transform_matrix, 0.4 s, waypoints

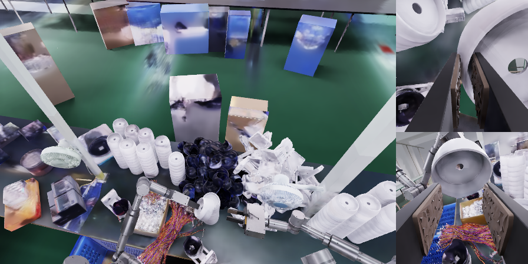R 301 -154 398, 24 97 0, 94 -23 -26, 34. L 355 10 383, -19 -82 -55, -46 -42 78, 9. Camera -66 -12 1433, 66 0 -75, -2 -100 -2
right matrix: 0.255 0.936 0.241 0.301 -0.060 -0.233 0.971 -0.154 0.965 -0.262 -0.004 0.398; gripper: 0.034
left matrix: 0.866 -0.463 -0.185 0.355 -0.398 -0.418 -0.817 0.010 0.301 0.781 -0.546 0.383; gripper: 0.009

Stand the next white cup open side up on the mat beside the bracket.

right matrix: 0.254 0.936 0.244 0.311 -0.061 -0.237 0.970 -0.110 0.965 -0.261 -0.003 0.399; gripper: 0.035
left matrix: 0.890 -0.386 -0.243 0.319 -0.273 -0.023 -0.962 0.003 0.366 0.922 -0.125 0.370; gripper: 0.000
